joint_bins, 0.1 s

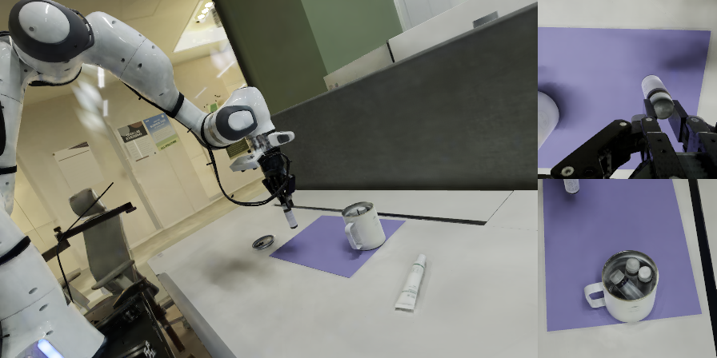R joints 0 32 2 -113 0 142 -2, 605 27 152, -4 1 -100, -7 100 1, 20. Camera 180 -693 407, 48 86 -19, 77 -51 -39

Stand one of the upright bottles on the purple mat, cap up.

130 130 127 127 128 131 131 1
